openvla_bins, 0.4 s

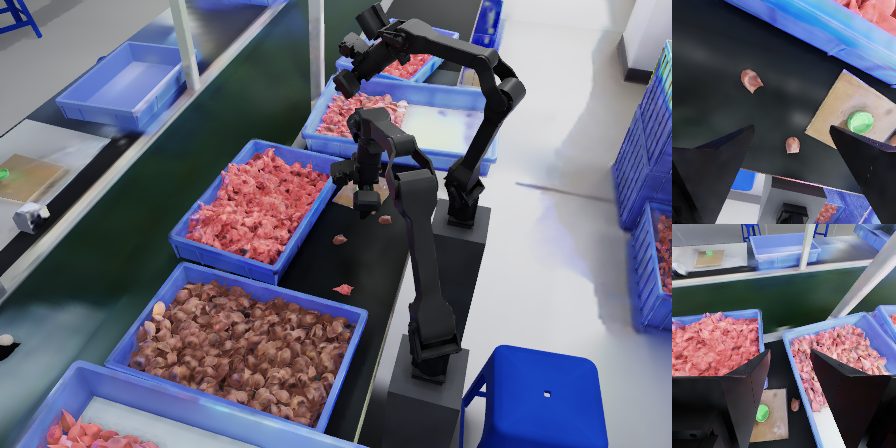R 19 -356 1409, -60 24 76, 51 -61 60, 46. L 65 -53 1372, -7 70 71, -1 -71 70, 86. Camera 968, -1 -73 -68

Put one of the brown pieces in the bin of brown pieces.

128 128 128 128 128 128 135 162 139 147 114 123 123 255
